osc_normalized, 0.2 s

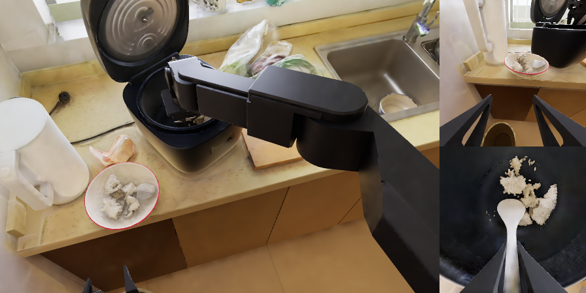R 616 13 161, 16 2 -99, 5 -100 -2, 16. L 307 253 89, 97 7 -24, 7 -100 0, 70. Camera 113 71 773, 54 -15 -83, -27 -96 0

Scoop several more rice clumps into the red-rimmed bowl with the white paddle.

[0.011, -0.007, 0.004, 0.001, 0.000, -0.001, 1.00, 0.000, 0.000, 0.000, 0.000, 0.000, 0.000, -0.41]
